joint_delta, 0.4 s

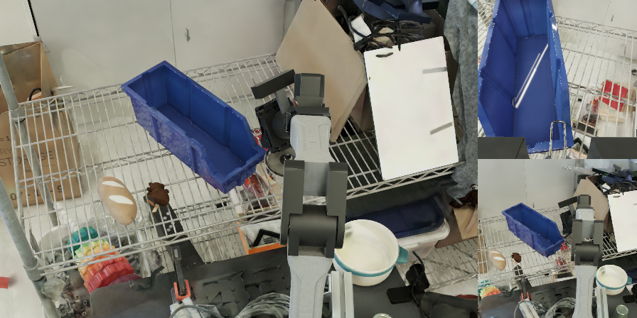R joints -17 121 99 -25 -32 -27, 533 -84 142, 71 34 -62, 41 -91 -3, 14. Camera -358 177 1116, 65 -15 -74, -22 -98 0

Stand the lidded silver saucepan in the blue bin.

R538492483510491486486
